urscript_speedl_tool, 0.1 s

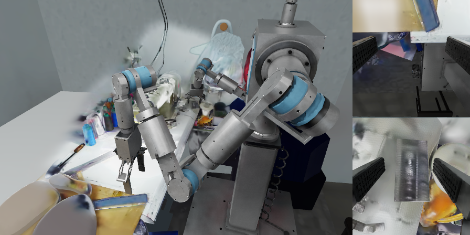R 117 733 1411, -2 80 60, 100 3 -1, 72. L -138 586 552, 1 100 2, 28 -2 96, 92. Camera 754, 0 52 86, 100 1 0

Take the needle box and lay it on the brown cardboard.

speedl(in_tool([-0.007, 0.001, 0.012, 0.00, 0.00, 0.00]), a=5) # right
rq_move(54) # right
speedl(in_tool([0.000, 0.000, 0.000, 0.00, 0.00, 0.00]), a=5) # left
rq_move(3) # left
